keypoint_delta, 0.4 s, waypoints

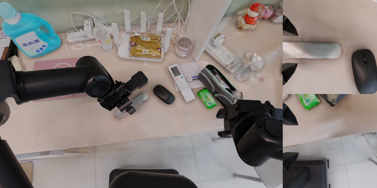R 302 737 118, 0 100 0, -6 0 -100, 54. L -65 804 218, 14 98 11, 60 0 -80, 54. Camera 849, -1 95 32, 100 1 0

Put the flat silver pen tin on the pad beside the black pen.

R500500500500501504500500495 L512511507498500502503501495
